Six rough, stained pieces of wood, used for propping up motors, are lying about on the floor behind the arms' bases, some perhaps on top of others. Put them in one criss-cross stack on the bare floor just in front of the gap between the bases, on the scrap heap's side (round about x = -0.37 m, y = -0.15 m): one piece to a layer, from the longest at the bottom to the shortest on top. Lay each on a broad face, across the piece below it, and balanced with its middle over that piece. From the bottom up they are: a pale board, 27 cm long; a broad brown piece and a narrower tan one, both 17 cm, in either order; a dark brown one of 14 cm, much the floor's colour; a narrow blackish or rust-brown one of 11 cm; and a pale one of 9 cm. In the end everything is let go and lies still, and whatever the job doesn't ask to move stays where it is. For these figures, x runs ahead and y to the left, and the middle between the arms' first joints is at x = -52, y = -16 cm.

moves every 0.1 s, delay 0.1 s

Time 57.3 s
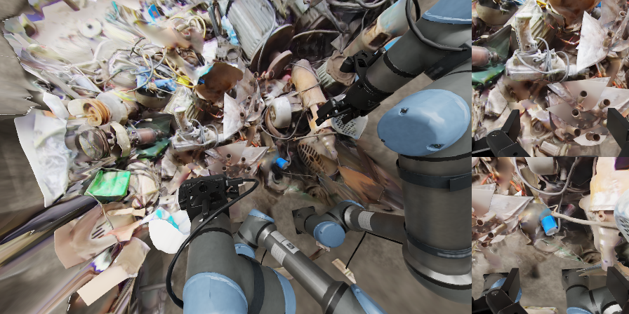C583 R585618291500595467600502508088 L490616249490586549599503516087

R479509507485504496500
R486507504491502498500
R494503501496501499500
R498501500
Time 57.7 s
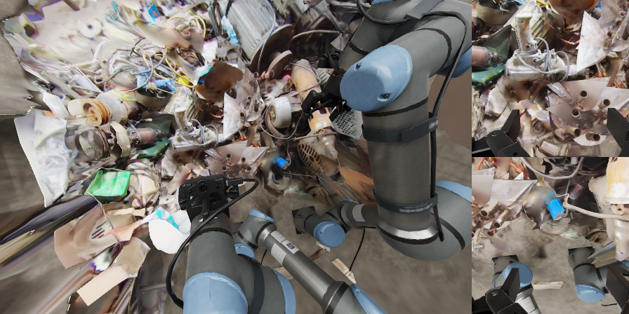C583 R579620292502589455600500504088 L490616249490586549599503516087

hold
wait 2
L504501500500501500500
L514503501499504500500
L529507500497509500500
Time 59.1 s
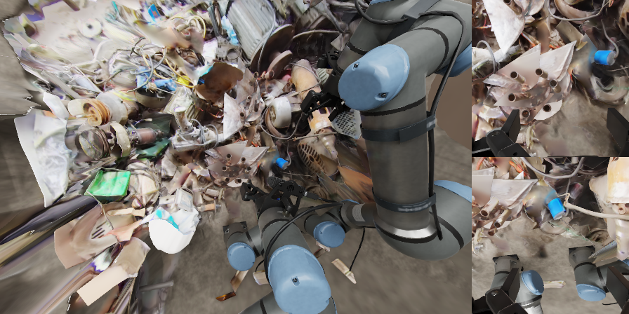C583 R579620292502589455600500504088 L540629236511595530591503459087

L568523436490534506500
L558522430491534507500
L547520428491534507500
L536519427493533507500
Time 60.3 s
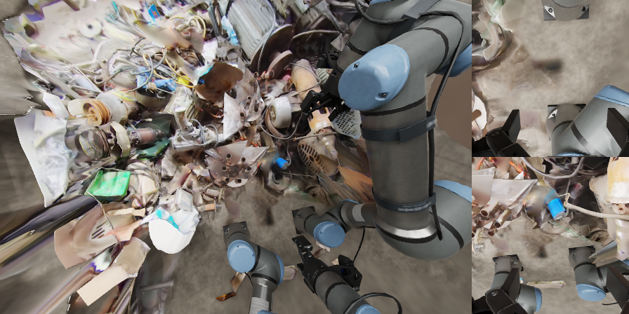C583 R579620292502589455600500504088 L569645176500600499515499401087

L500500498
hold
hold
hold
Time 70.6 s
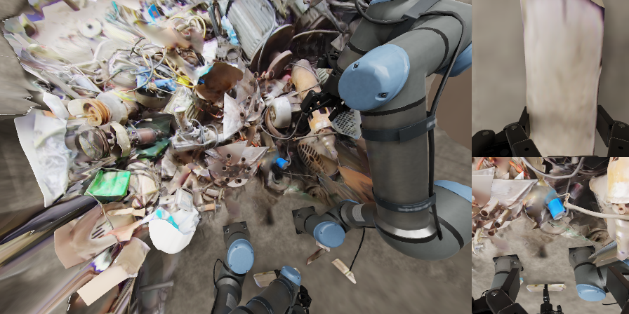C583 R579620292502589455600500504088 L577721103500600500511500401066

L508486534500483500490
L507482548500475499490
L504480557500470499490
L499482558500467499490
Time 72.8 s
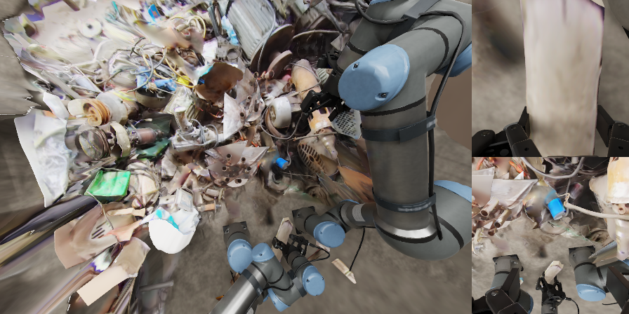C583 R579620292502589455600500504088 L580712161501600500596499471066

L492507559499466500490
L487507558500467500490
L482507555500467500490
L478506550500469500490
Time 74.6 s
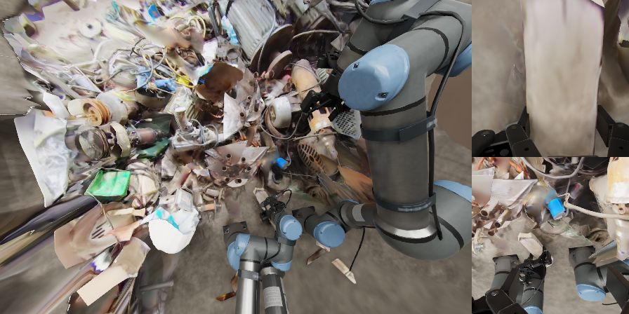C583 R579620292502589455600500504088 L565718199502600500586498551066

L500509500
L500508499
L500507500
L500506499
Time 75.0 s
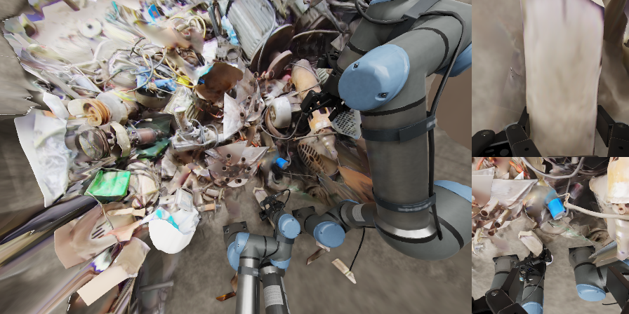C583 R579620292502589455600500504088 L565720199502600500586498551066

L500506500
L500505499
L500504500
L500504500
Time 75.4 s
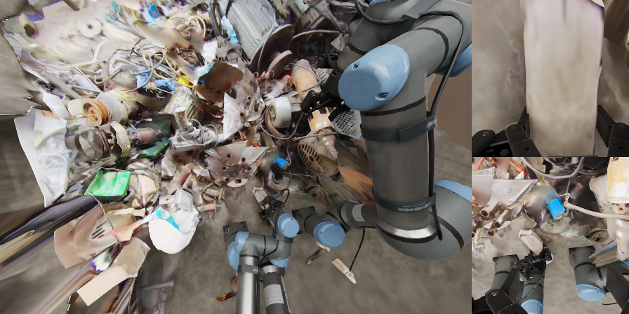C583 R579620292502589455600500504088 L565722199502600500586498551066

L500504500
L500504499
L500503499
L500503500
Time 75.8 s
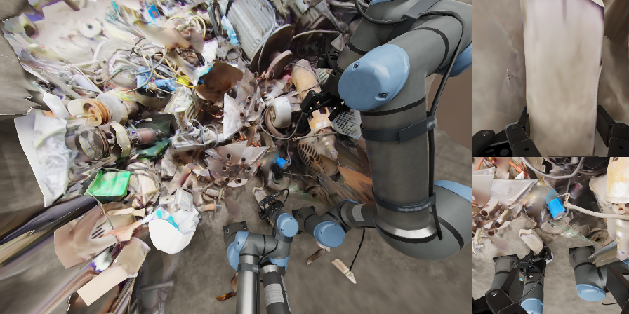C583 R579620292502589455600500504088 L565723199502600500586498551066

L500503500
L500503500
L500503499
L500503499
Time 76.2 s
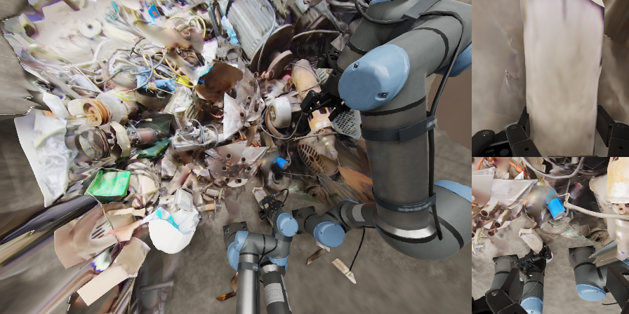C583 R579620292502589455600500504088 L565724199502600500586498551066

L500503499
L500503500
L500503500
L500502500
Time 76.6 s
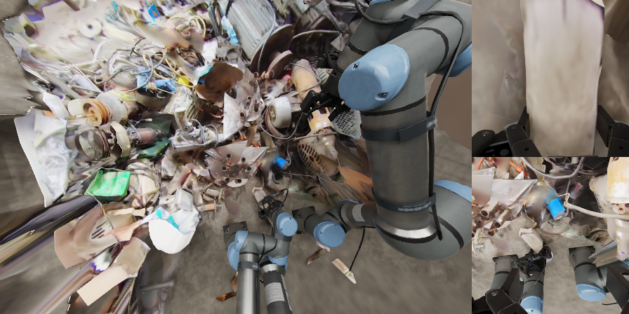C583 R579620292502589455600500504088 L565725199502600500586498551066

hold
hold
hold
hold
L500500500499500500514
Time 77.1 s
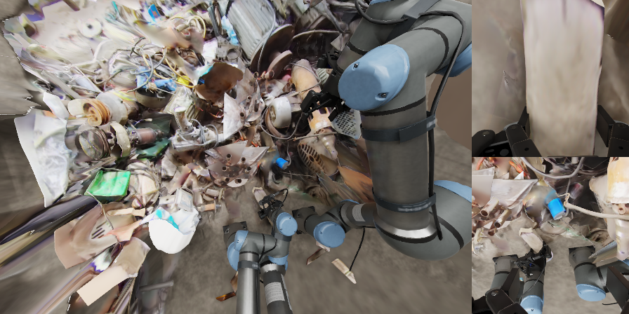C583 R579620292502589455600500504088 L565726199502600500586498551066

L500500500499500500513
L500499500500500500513
L500498500500500500507
L500493500
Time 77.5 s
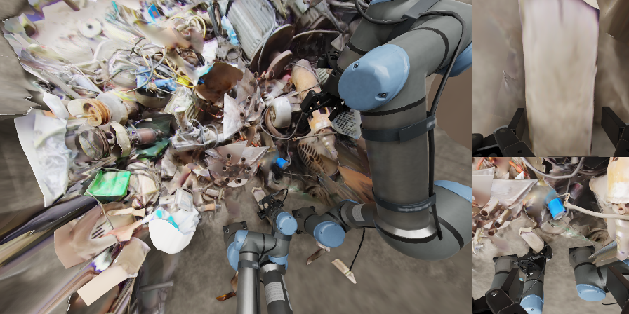C583 R579620292502589455600500504088 L565725199502600500586498551078

L500489499
L500485501
L500486501
L500486501
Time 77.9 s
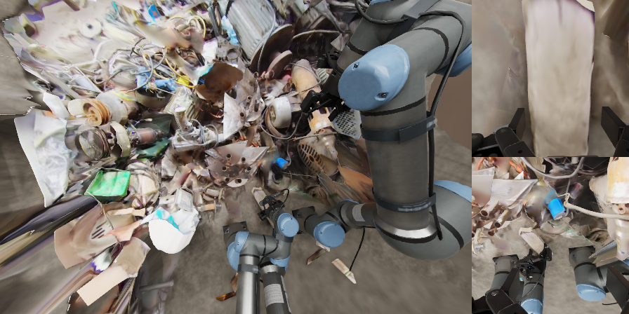C583 R579620292502589455600500504088 L565722199502600499586498551078

L500485501
L500490500
L500495500
hold
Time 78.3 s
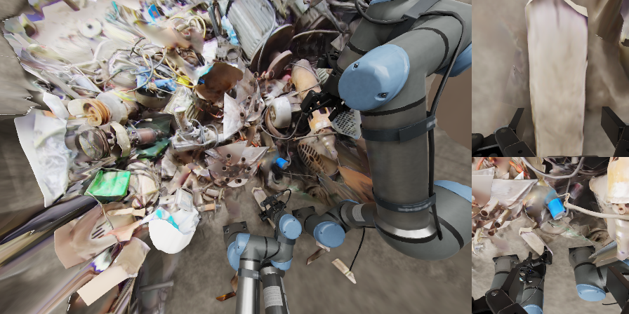C583 R579620292502589455600500504088 L565718199502600499586498551078

hold
L501500498500502500500
L506499493500507500500
L512498485500515500500
L518497476500522501500
L522495469501529500500
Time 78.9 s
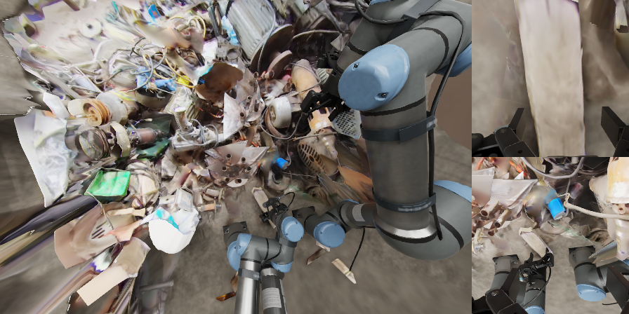C583 R579620292502589455600500504088 L569717195502600499593498538078

L523494461501535500500
L523494454501540500500
L521494449500542501500
L517493445500544501500
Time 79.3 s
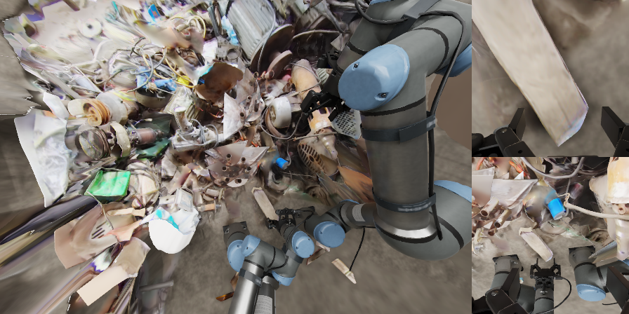C583 R579620292502589455600500504088 L577715179501600499600498492078

L512492443500546500500
L506492441501546500500
L501493443501545500500
L497493446501542500500
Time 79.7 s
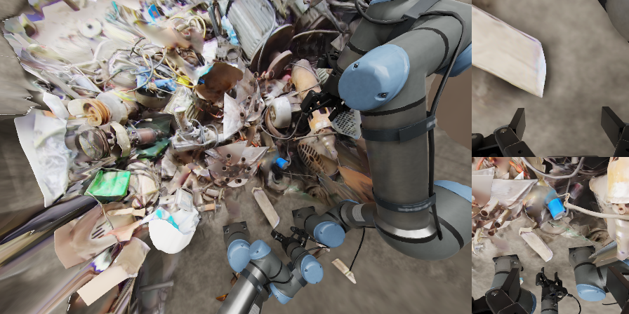C583 R579620292502589455600500504088 L580713158501600499579499439078

L493494451500539500500
L491494458500533500500
L490495466500528500500
L492496475500521500500
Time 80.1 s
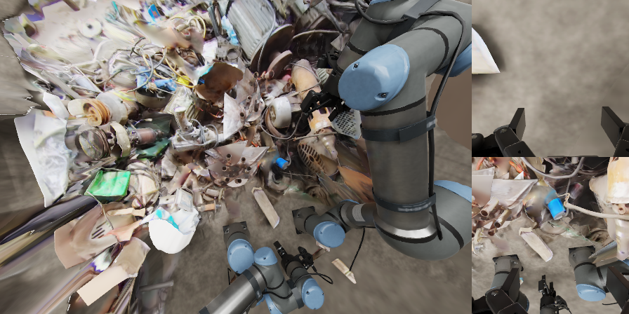C583 R579620292502589455600500504088 L577711142500600499546499411078

L494497484500513500500
L498499493500505500500
L500499498
hold
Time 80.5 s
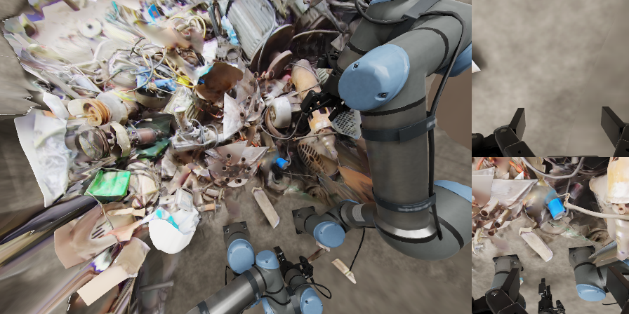C583 R579620292502589455600500504088 L575710138500600499536499407078

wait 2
L503497500500502500500
L511491501500505500500
L523483501500509500500
L538475501500513500500
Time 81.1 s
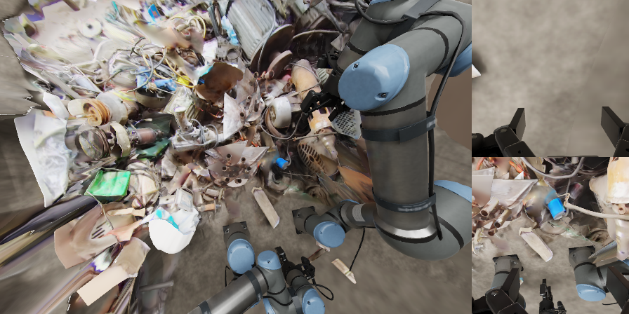C583 R579620292502589455600500504088 L578708138500600499532499405078

L552471500501517500500
L565470498501521500500
L577473495501524500500
L587479490500526500500
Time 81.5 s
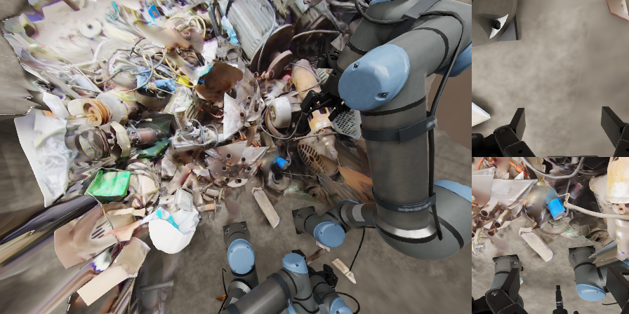C583 R579620292502589455600500504088 L601697138500600500507500400078

L595487484500527500500
L599498478500528500500
L601510471500528500500
L599522466500528501500
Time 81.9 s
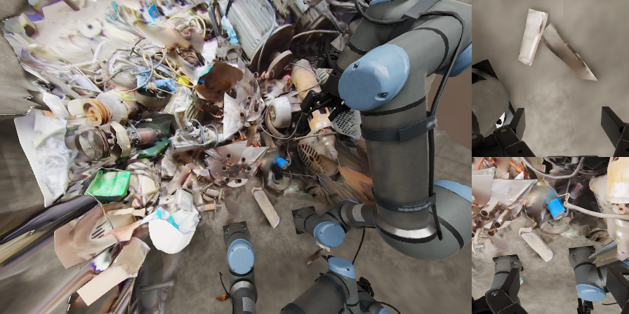C583 R579620292502589455600500504088 L636695131500600500473500404078

L593531461500527501500
L584539459500526500500
L573543458500523500500
L561544460500520500500
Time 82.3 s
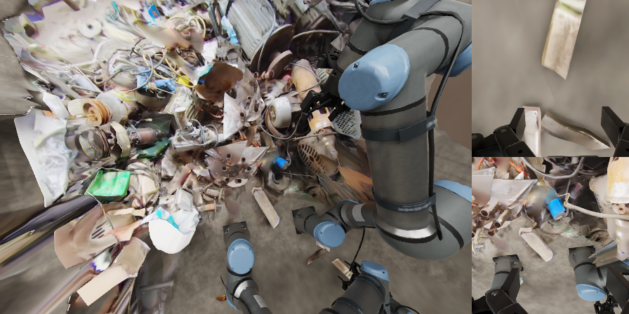C583 R579620292502589455600500504088 L667707117500600500444500417078

L548540465500516500500
L533533473500513500500
L520521483500508500500
L508510492500504500500
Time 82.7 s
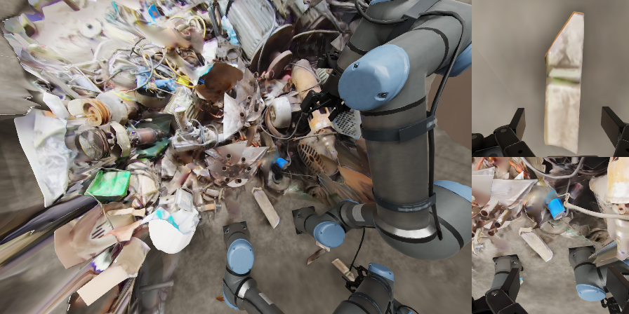C583 R579620292502589455600500504088 L681719106500600500430500428078

L502503498
hold
hold
hold
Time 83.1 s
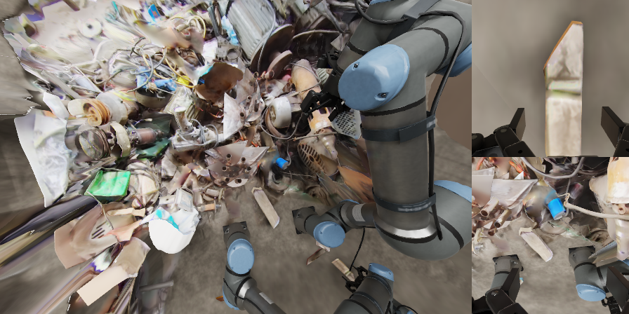C583 R579620292502589455600500504088 L682720106500600500430500429078

L500502500500500500488
L500504499500500500488
L499506499500500500489
L499506499
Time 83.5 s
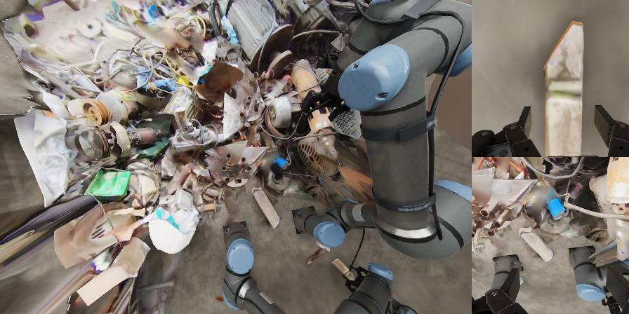C583 R579620292502589455600500504088 L682721105500600500430500429067

L499505499
L500504499
L500503499
L500504499
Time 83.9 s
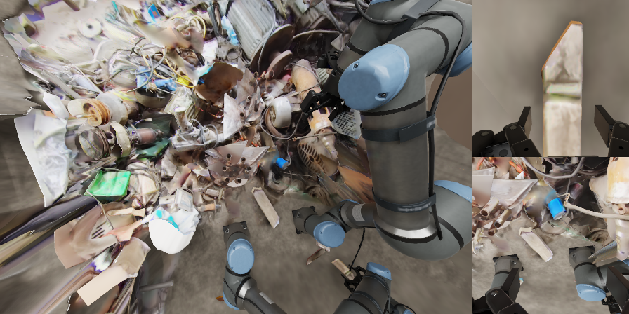C583 R579620292502589455600500504088 L682722105500600500430500429067

L499504500
L499504500
L499503500
L501503500
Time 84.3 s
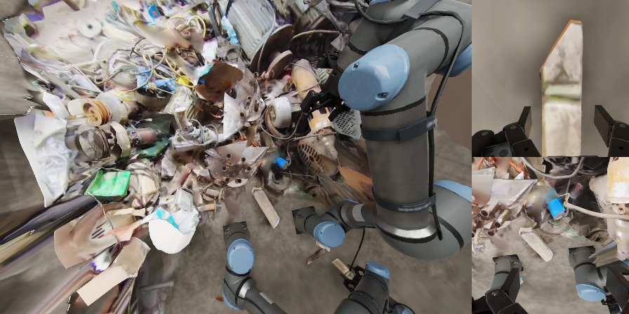C583 R579620292502589455600500504088 L681723105500600500430500429067

L500503500
L500503500
L500503500
L500503500
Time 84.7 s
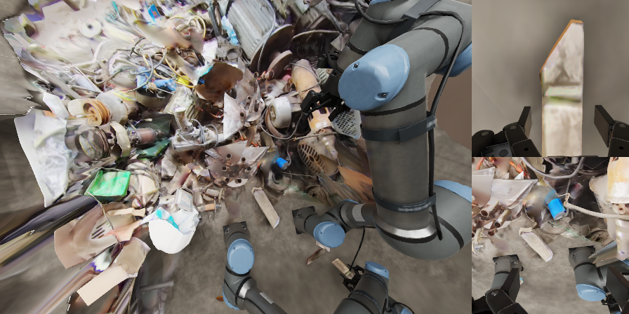C583 R579620292502589455600500504088 L681724105500600500430500429067

L500504500
L500503500
L500502500
hold
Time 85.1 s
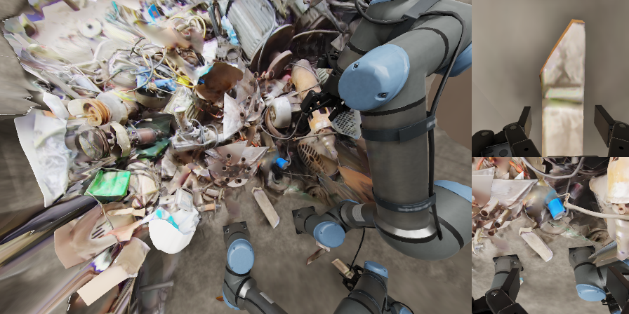C583 R579620292502589455600500504088 L681725105500600500430500429067

hold
hold
L500501500500500501460
L500500500500500500460
L500500500500500500460
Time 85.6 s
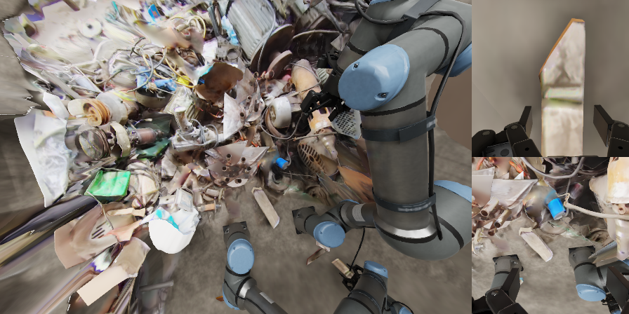C583 R579620292502589455600500504088 L681725105499600500430500429050

L500499500500500500460
L500496500500500500460
L500494500500500500460
L501489500500500500460
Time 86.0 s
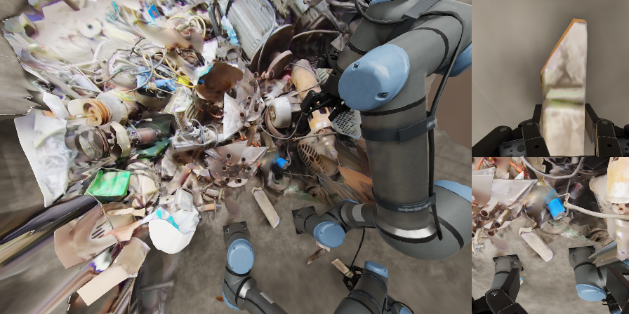C583 R579620292502589455600500504088 L681725105500600500430500429044

L500486500
L501483500
L500489500
L501494500
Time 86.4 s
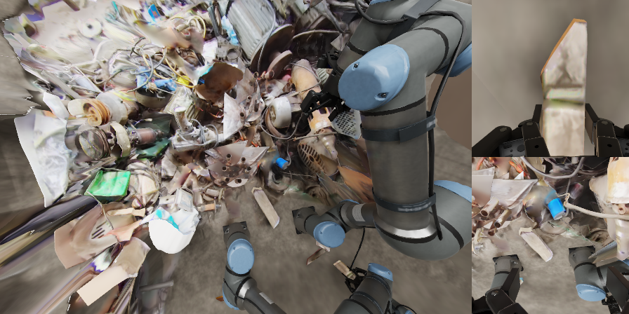C583 R579620292502589455600500504088 L681721105499600500430499429044

L501498500
L501498500
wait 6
L498497503
L493489509500499500490
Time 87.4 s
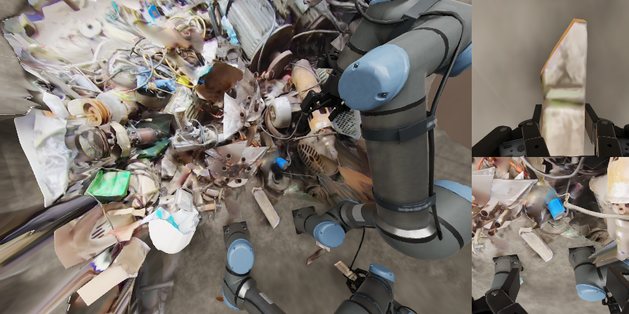C583 R579620292502589455600500504088 L681720105499600500430500429044

L483477518500497500490
L472465527500496500490
L460456535500494500490
L449450540500493500490
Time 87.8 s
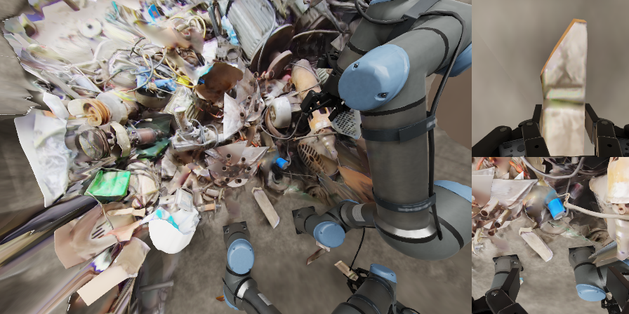C583 R579620292502589455600500504088 L673708113500600500433500426044

L438449543500492500490
L428450544500491500490
L418455543500491500490
L411463539500490500490
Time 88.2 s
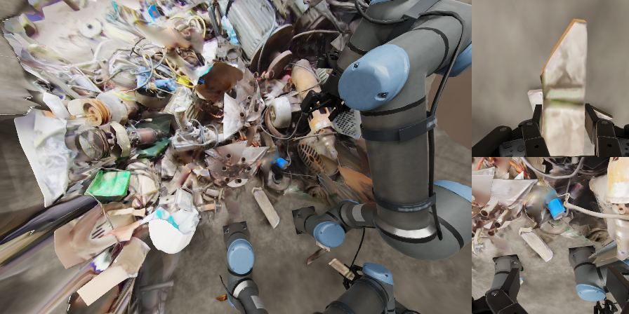C583 R579620292502589455600500504088 L652692127500600500440500420044

L406472533500490500490
L403483528500490500490
L404495522500490501490
L408505516500490500490
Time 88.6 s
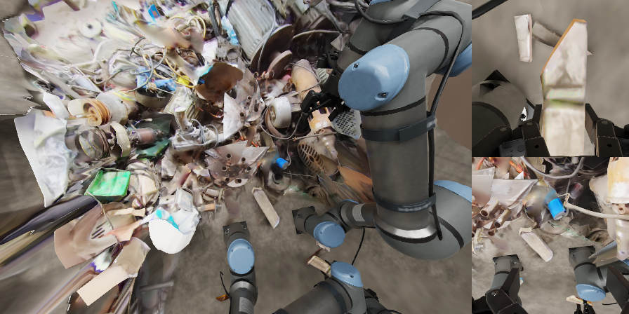C583 R579620292502589455600500504088 L614682139500600500452500413044

L414515510500490500490
L422522505500491500490
L432528501500492501490
L443530499500493500490
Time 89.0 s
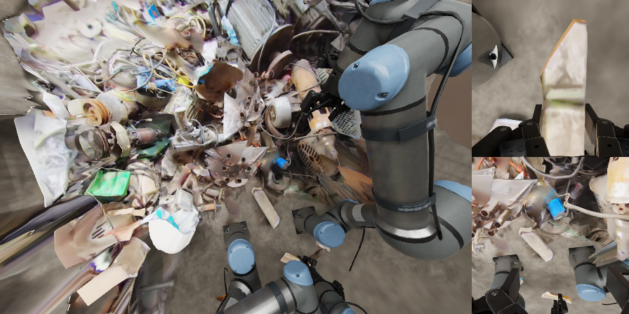C583 R579620292502589455600500504088 L585689142500600500462500407044

L454531498500493500490
L464528498500494500490
L475522497499496501490
L485514498
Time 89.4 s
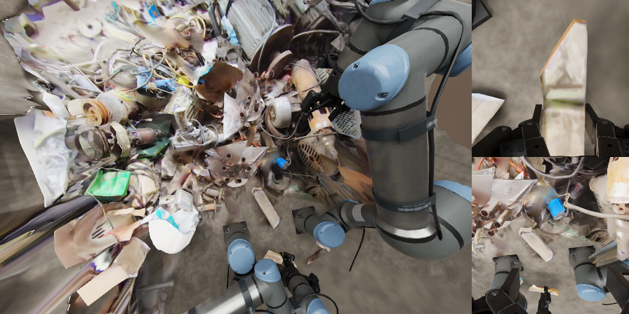C583 R579620292502589455600500504088 L572698141500600500468500405044

L493507499
L498503500
hold
hold
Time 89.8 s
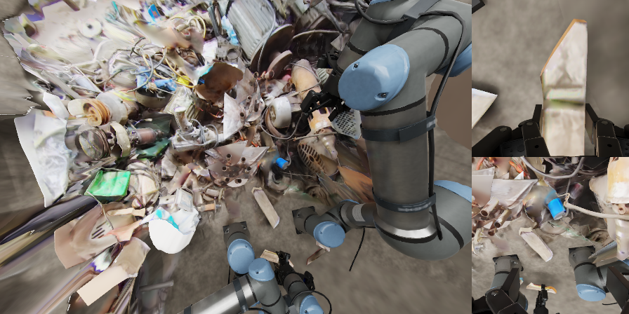C583 R579620292502589455600500504088 L570700141500600499470499405044

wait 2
L501502503500498500490
L506504514501493501490
L513507529501487502490
L517511546501480503490
L516514560501475503490
L510517570502472504490
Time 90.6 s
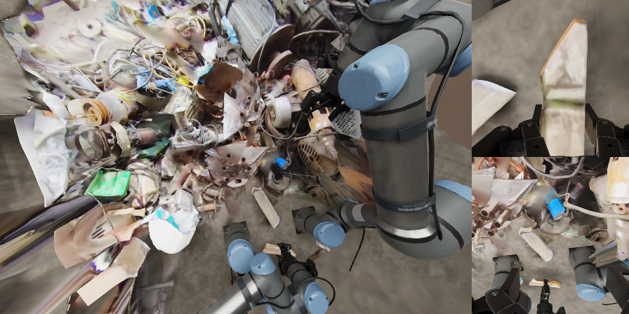C583 R579620292502589455600500504088 L575703155498600500491500400044

L502519576501470504490
L492520576500470505490
L483521573500470504490
L476520565500473504490
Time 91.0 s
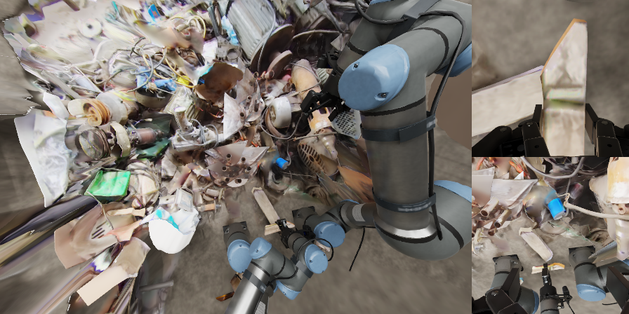C583 R579620292502589455600500504088 L574710182492600499528501404044

L473518554500476503490
L476514540499482503490
L483509524499489502490
L492504510500495501490
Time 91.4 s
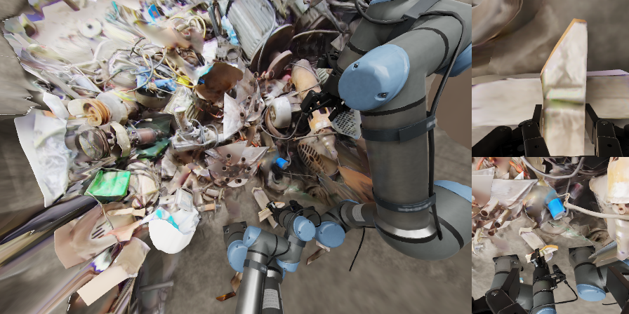C583 R579620292502589455600500504088 L566715197490599497549502413044

L497500503
hold
hold
hold
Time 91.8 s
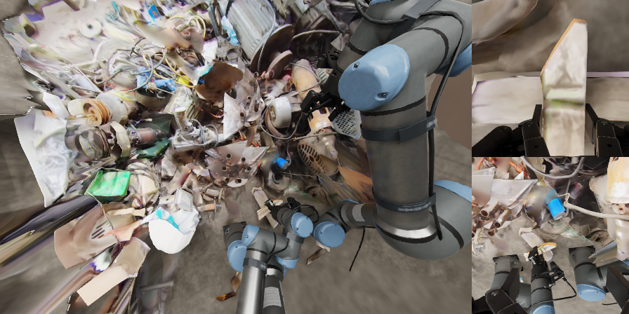C583 R579620292502589455600500504088 L565716199489599496552503414044

hold
L500502500
L500503500
L500504500
L499503500
L499503500
L499503500
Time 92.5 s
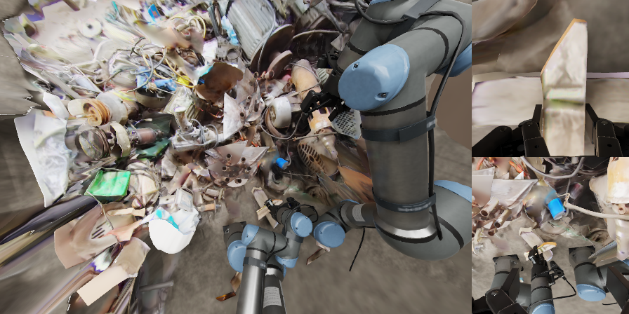C583 R579620292502589455600500504088 L565717199489599497552503414044

L500503500
L500503500
L500503501
L500503500
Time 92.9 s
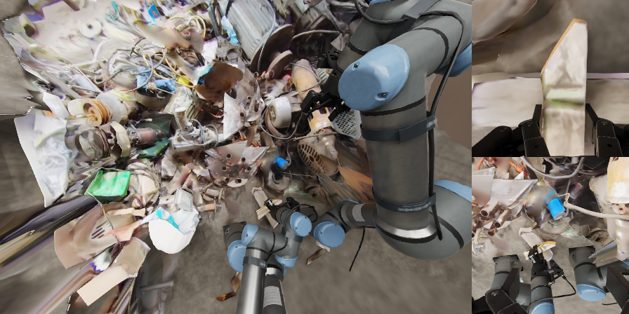C583 R579620292502589455600500504088 L565718199489599497552503414044

L499503500
L499503500500500501490
L499503500
L500503500
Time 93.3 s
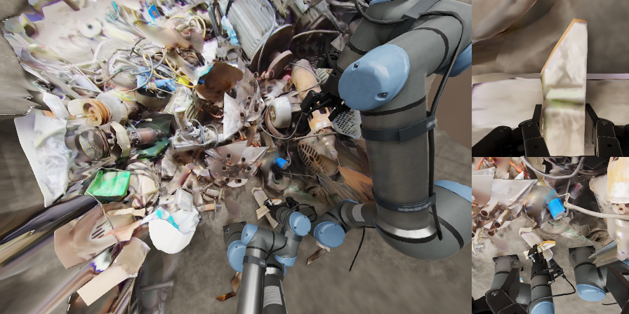C583 R579620292502589455600500504088 L564719199488599496552503414044

hold
hold
hold
hold
